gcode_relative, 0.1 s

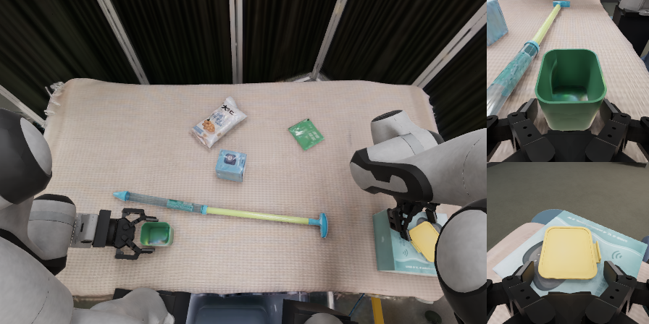R 312 -464 112, -65 -50 -58, -61 80 0, 85. L 213 263 23, 11 -84 -53, -99 -13 0, 76. Camera 146 -15 848, 37 5 -93, 13 -99 0

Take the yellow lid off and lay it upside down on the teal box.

T1 G91 G1 X5.7 Y6.5 Z11.0 A0.2 B-0.2 C0.3 S84.9
T2 G91 G1 X-1.8 Y11.6 Z9.0 A0.3 B-0.1 C-0.1 S76.2
